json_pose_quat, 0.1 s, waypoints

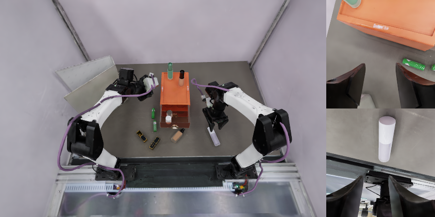R 200 -211 112, -12 4 -99, 27 -96 -7, 41. L 394 129 186, 46 -67 -58, -89 -30 -35, 49. Camera -155 30 924, 51 3 -86, -1 -100 -4
{"right": {"position": [0.200, -0.211, 0.112], "rotation": [0.029, -0.989, -0.137, 0.055], "gripper": 0.041}, "left": {"position": [0.394, 0.129, 0.186], "rotation": [0.117, 0.675, -0.579, 0.442], "gripper": 0.049}}

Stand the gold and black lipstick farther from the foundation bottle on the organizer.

{"right": {"position": [0.197, -0.223, 0.097], "rotation": [0.014, -0.987, -0.151, 0.050]}, "left": {"position": [0.376, 0.137, 0.194], "rotation": [0.088, 0.660, -0.615, 0.422], "gripper": 0.050}}
